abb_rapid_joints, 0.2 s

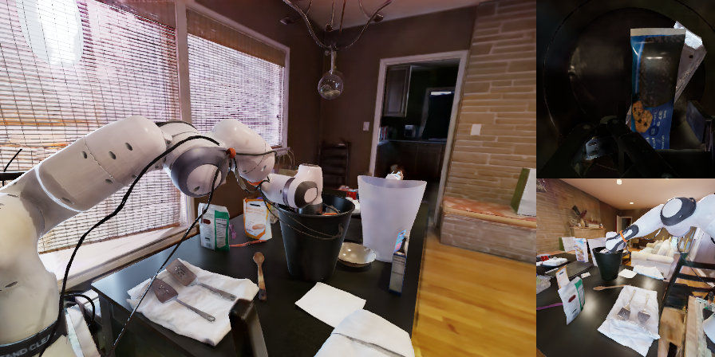R joints -24 58 25 -71 -25 126 -118, 759 -95 67, 5 0 -100, -84 -54 -4, 61. Camera 19 -610 556, 69 69 -21, 71 -71 1
MoveAbsJ [-23.9,57.9,24.8,-70.6,-25.3,125.8,-117.5], vmax, fine, tool0;
g_MoveTo 60.8;

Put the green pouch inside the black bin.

MoveAbsJ [-23.9,58.2,25.2,-69.9,-25.7,125.8,-117.7], vmax, fine, tool0;
g_MoveTo 60.3;
